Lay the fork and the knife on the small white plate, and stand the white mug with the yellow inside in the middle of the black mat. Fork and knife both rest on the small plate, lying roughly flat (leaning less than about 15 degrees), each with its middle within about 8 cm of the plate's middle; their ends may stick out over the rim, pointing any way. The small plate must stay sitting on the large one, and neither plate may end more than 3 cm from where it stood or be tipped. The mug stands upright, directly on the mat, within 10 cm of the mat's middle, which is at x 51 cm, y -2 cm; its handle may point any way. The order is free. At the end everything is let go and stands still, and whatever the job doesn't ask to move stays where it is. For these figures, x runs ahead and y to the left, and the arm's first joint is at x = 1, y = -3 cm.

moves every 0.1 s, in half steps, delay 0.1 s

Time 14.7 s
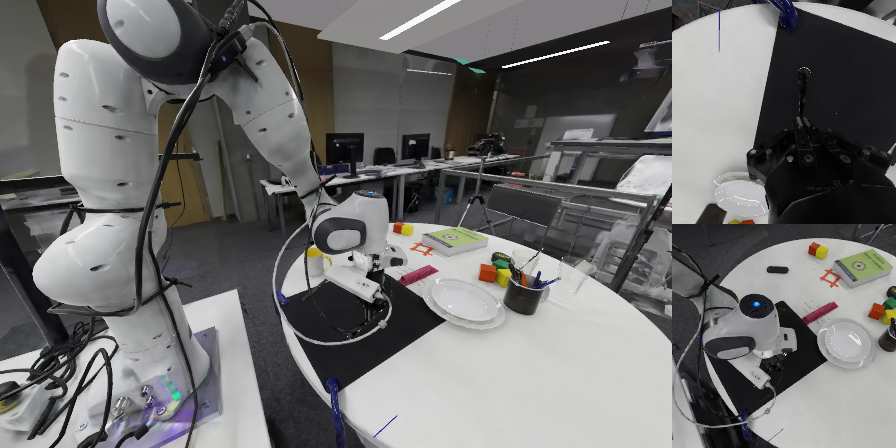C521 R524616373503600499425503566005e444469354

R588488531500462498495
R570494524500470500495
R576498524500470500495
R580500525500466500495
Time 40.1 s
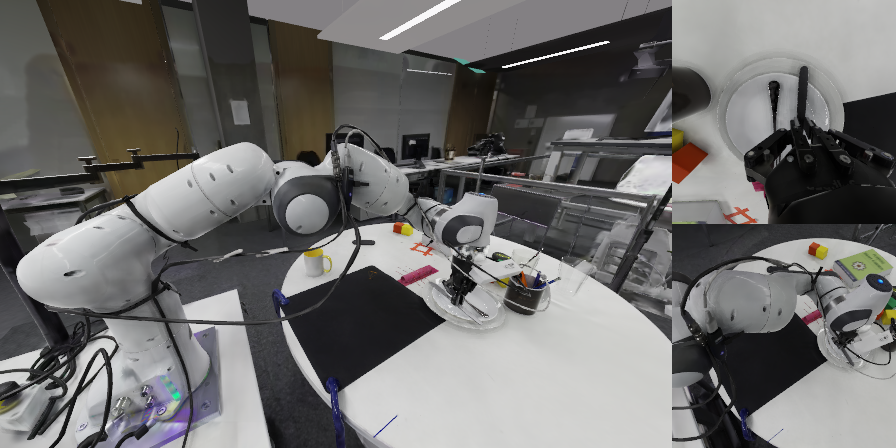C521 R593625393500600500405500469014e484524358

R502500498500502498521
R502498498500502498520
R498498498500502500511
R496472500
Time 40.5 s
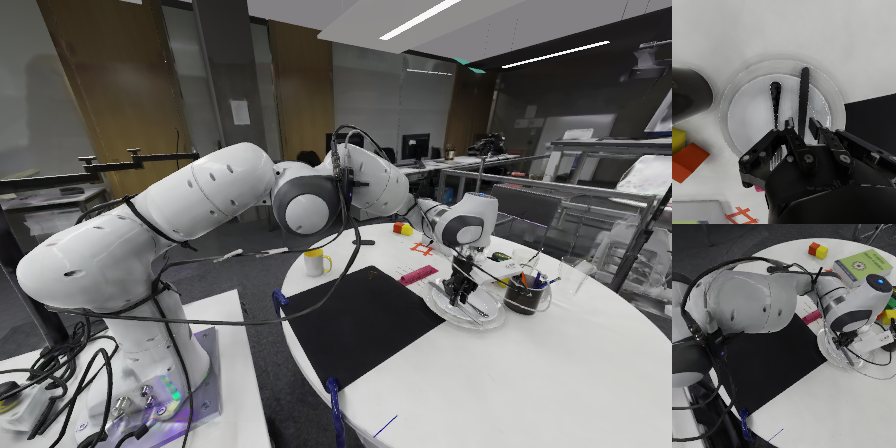C521 R594625392501600500405501469035e483524358

R494446500
R475412512500506502500
R453382521500510502500
R420396533498518506500
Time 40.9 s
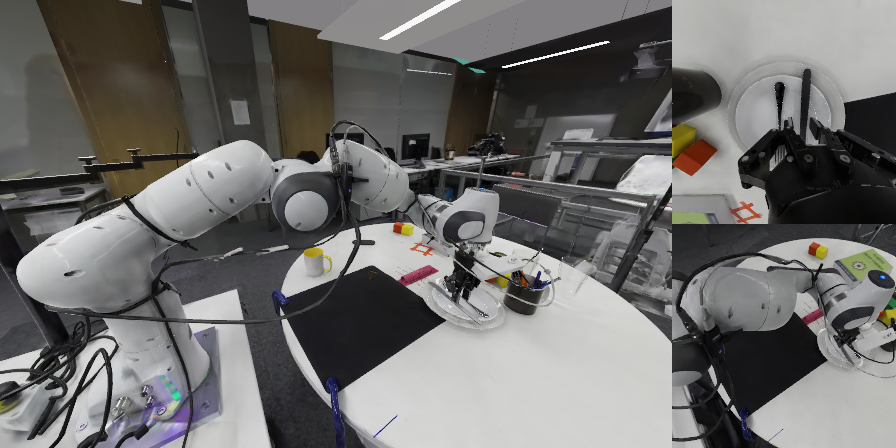C521 R596618394503600501404503471035e482520359

R392420540498522508500
R376448541498526508500
R391468528500522508500
R391478524500522506500
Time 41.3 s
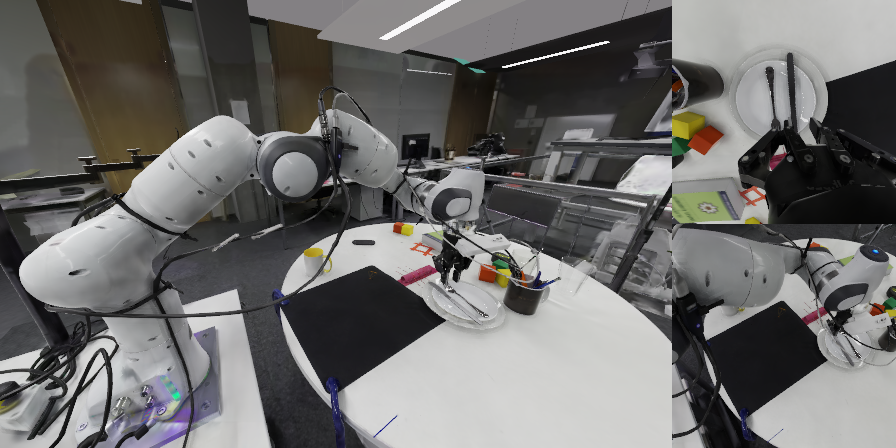C521 R584609402502600499402502481035e477506361

R391478522502524504500
R388476529502528504500
R401476522502522504500
R399472524500522504500
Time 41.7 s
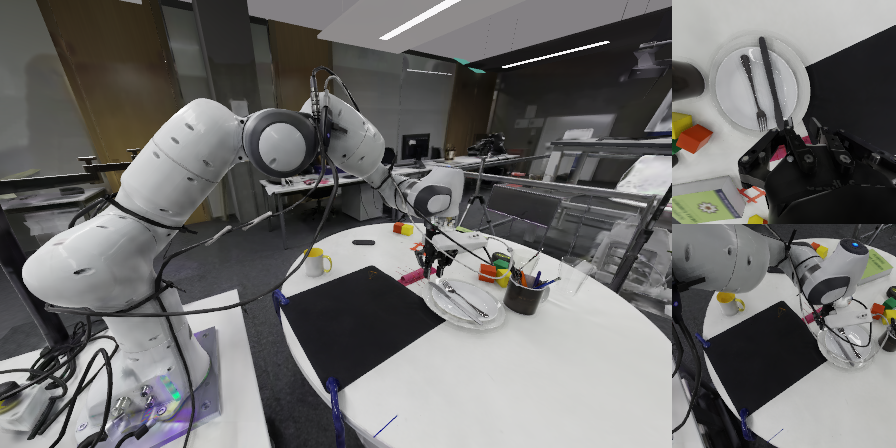C521 R574608407501600500400501490035e472498362

R395472526500524502500
R390472531500526502500
R403474524502522502500
R403472524502522502500
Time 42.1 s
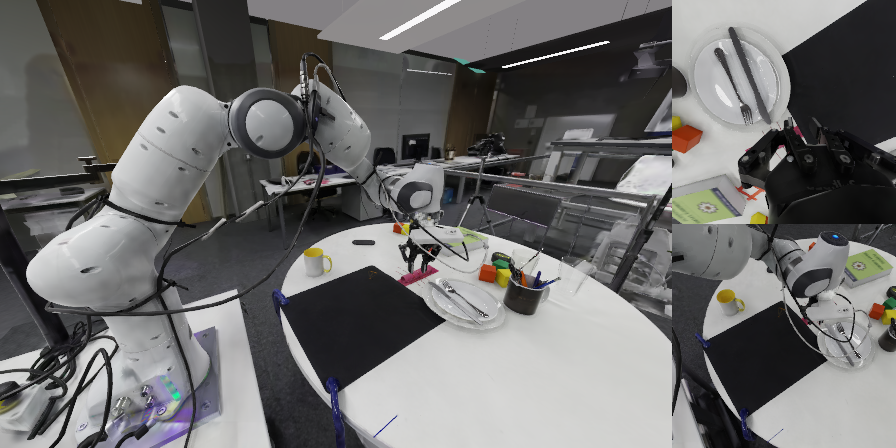C521 R562607414501600499400501501035e466491364

R401472524502524502500
R393472528500528500500
R407474524500522500500
R405472526500522500500
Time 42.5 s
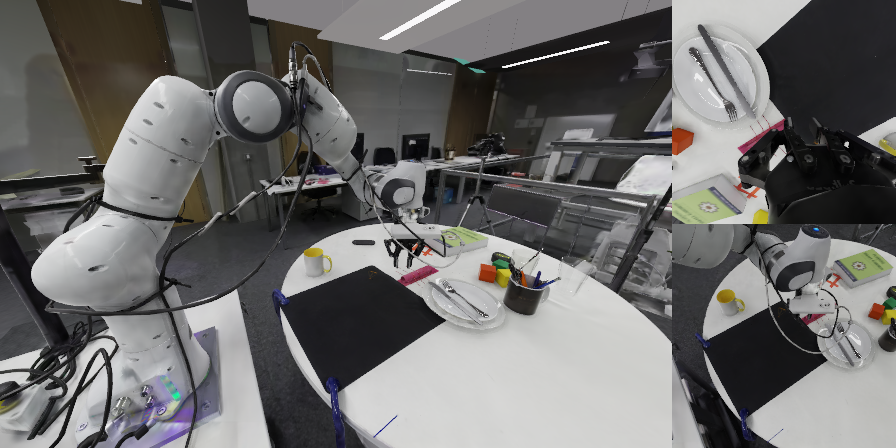C521 R551605420501600499401501512035e460485366

R403472526502524502500
R397472528502526502500
R411474519502522502500
R409474521502522500500
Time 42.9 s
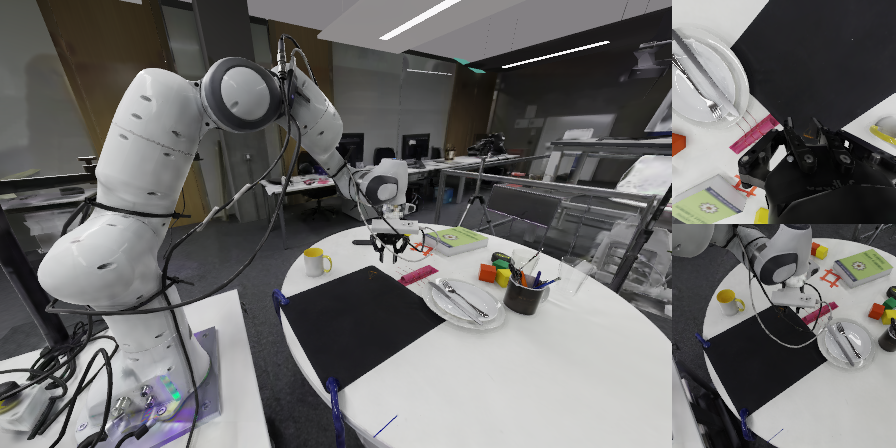C521 R542604425500600499402500521035e455481367

R405472526502524500500
R398472530502526500500
R411474523502522500500
R411474523502522502500
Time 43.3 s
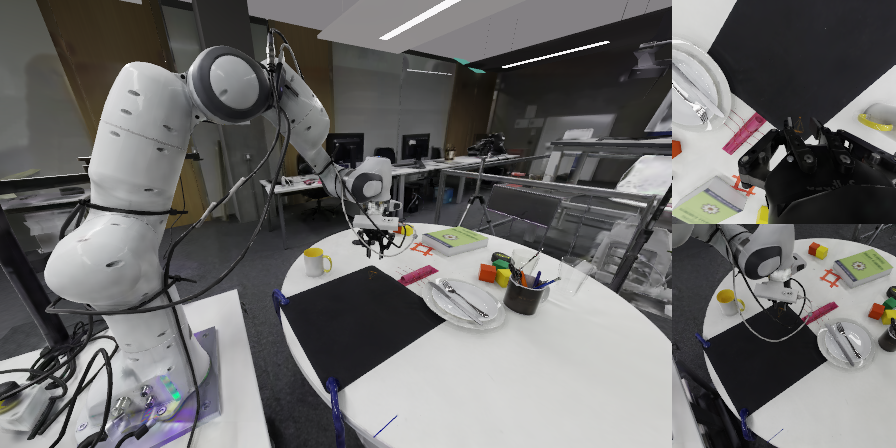C521 R529603432501600499405501532035e449477369

R409474523502524502500
R401474528502528502500
R415476521502522500500
R411476525502522500500
